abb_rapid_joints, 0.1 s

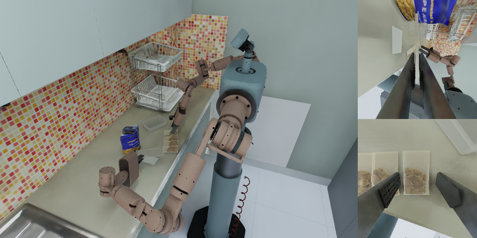R joints -28 81 12 -94 46 87 58, 423 -112 39, 32 13 -94, 36 -93 -1, 65. L joints -107 -42 122 -88 -123 62 -6, 431 295 129, 11 -94 -33, 15 -31 94, 5. Camera -70 995 951, 31 -76 -56, -93 -38 0
T_ROB_R: MoveAbsJ [-27.9,80.6,11.9,-93.6,45.9,87.0,57.6], vmax, fine, tool0;
T_ROB_R: g_MoveTo 65.2;
T_ROB_L: MoveAbsJ [-107.1,-41.6,122.4,-87.8,-123.5,62.5,-5.9], vmax, fine, tool0;
T_ROB_L: g_MoveTo 4.7;

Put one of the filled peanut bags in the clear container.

T_ROB_R: MoveAbsJ [-28.3,80.5,11.7,-93.2,45.7,86.3,57.4], vmax, fine, tool0;
T_ROB_R: g_MoveTo 65.7;
T_ROB_L: g_MoveTo 0.0;
